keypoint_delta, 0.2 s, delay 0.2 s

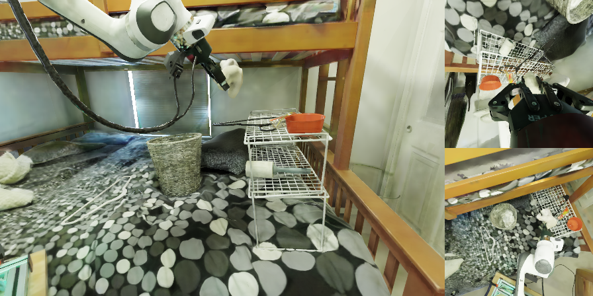R 3 17 751, 53 72 44, -35 -28 89, 35. Camera 528, 0 30 95, 100 1 0

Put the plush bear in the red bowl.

R576480472491498505535509441
